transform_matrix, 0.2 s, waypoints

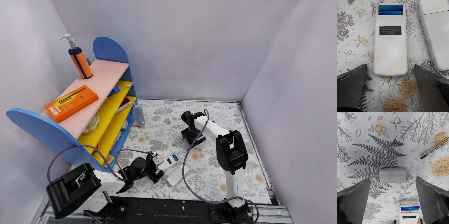R 363 -117 31, 7 -13 -99, -86 -51 1, 73. L 208 54 19, 49 -74 -46, -83 -56 0, 78. Camera -75 8 859, 64 1 -77, 4 -100 1
right matrix: 0.504 -0.861 0.071 0.363 -0.851 -0.509 -0.130 -0.117 0.148 0.006 -0.989 0.031; gripper: 0.073
left matrix: 0.256 -0.830 0.495 0.208 -0.381 -0.557 -0.738 0.054 0.888 0.000 -0.459 0.019; gripper: 0.078

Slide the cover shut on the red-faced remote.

right matrix: 0.490 -0.869 0.064 0.362 -0.858 -0.494 -0.137 -0.120 0.151 0.013 -0.988 0.017; gripper: 0.074
left matrix: 0.238 -0.830 0.505 0.210 -0.368 -0.558 -0.744 0.051 0.899 -0.009 -0.438 0.023
